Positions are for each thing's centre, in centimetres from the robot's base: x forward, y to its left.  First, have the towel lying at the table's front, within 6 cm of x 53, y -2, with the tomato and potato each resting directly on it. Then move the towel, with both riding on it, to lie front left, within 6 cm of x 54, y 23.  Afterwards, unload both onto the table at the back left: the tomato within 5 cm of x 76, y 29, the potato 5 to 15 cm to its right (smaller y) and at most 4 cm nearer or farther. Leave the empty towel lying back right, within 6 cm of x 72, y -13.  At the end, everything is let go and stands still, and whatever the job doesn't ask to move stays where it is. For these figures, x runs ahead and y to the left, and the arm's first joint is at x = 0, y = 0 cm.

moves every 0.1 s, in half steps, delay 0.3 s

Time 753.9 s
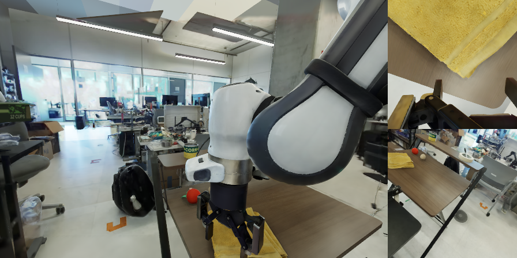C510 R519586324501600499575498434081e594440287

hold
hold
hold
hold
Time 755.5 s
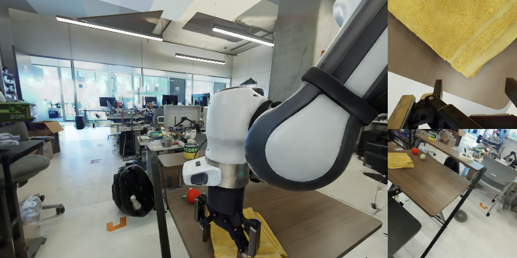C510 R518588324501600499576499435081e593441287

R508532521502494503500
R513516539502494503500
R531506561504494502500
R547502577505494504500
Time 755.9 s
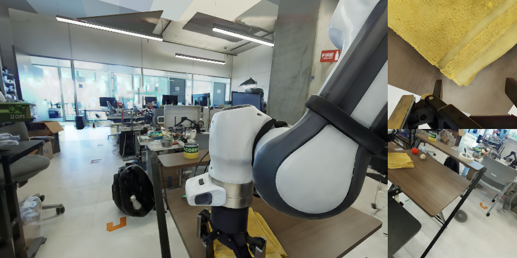C510 R520596321502600498578497437081e591446289

R540502565502496503500
R546500563502494503500
R552498562502494503500
R554496561502492503500
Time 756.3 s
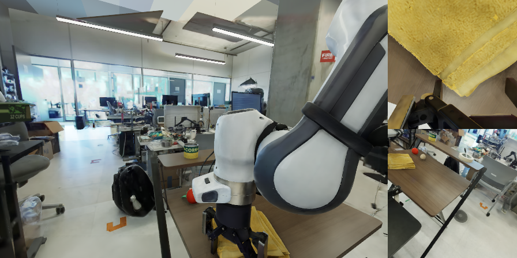C510 R523597326502600499578497437081e593447291

R563496565502492503500
R570494568502492503500
R569492564502492503500
R572492565502492503500
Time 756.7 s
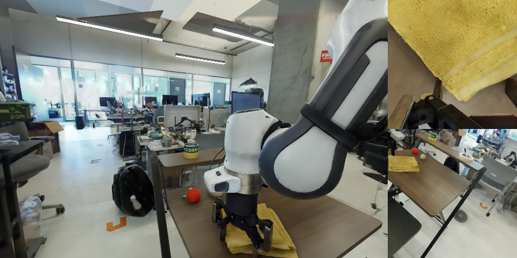C510 R532598336502600499578497438081e597447296

R571492563502492503500
R569492559502492503500
R569492559502492503500
R570492561502492503500
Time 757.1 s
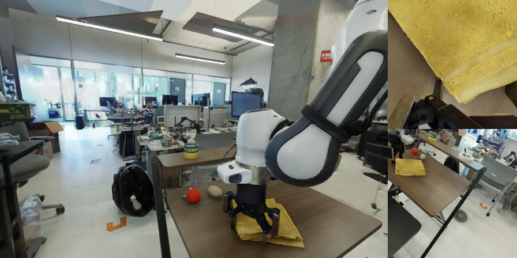C510 R540598345502600499579497438081e602447299

R566492561502492503500
R565494564502492503500
R565494569502492503500
R561494566502492503500
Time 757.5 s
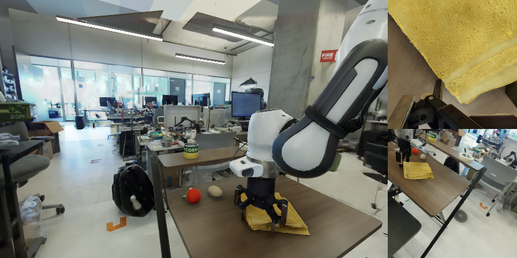C510 R552598356502600499580497439081e609447303

R562498568502492503500
R562500568499492503500
R560504564499492503500
R560506564498492501500
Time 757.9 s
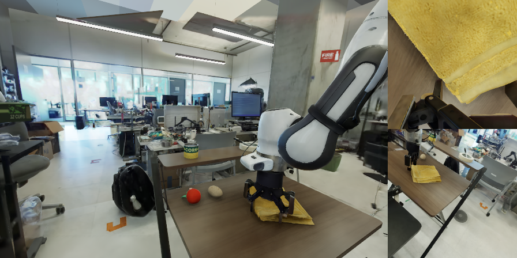C510 R562597365502600500580498440081e615447306

R560508567498492501500
R556508565498492501500
R557506566499492503500
R558506568498492504500
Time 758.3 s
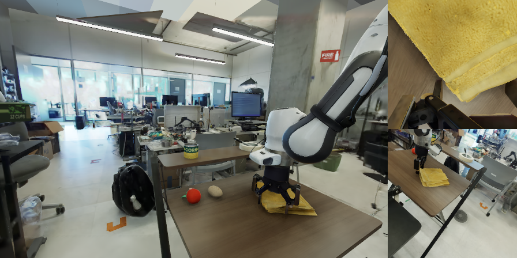C510 R572597374501600500581499441081e620448309

R556506565498492504500
R557504566498492504500
R557502566498494504500
R547500556498494504500
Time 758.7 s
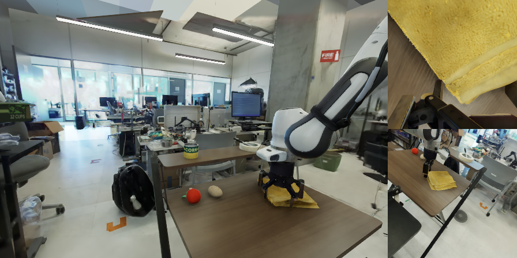C510 R581597383502600501582499443081e625451312

R536500546498494504500
R514486524498494504500
R496474505498494504500
R487446482498496504500
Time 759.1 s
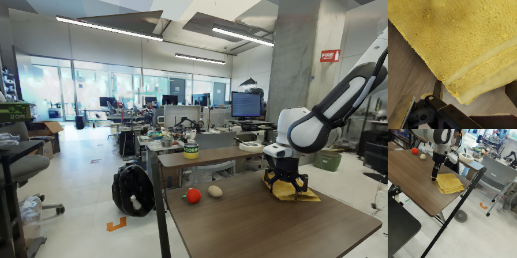C510 R592596393502600501583499444081e631454314

R489418465497496502500
R505388444
R520368426
R532358412
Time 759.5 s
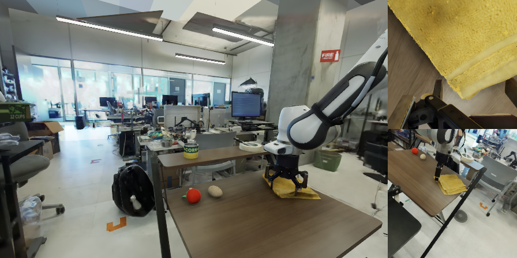C510 R593595396501600501583499445081e632454314

R541356402
R541362400
R540370401
R530408420
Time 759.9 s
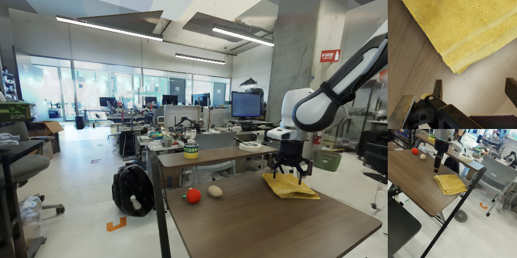C510 R593578391502600501584499446081e634440307

R520444440
R511474459
R506492471496498505500
R502496483
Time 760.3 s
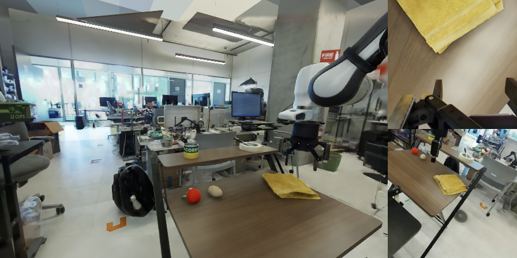C510 R598561382502600501583499445081e638426297

R500496496
R498494504
R497494506
R497496506
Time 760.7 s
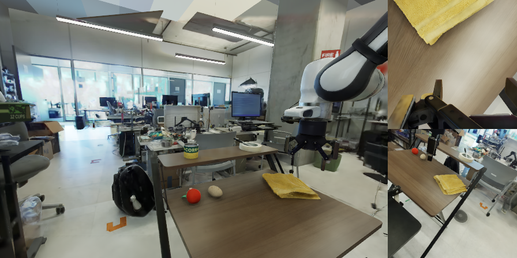C510 R599560377502600499584498445081e638422293

R496500505
R498502504
R498502504
R499502503
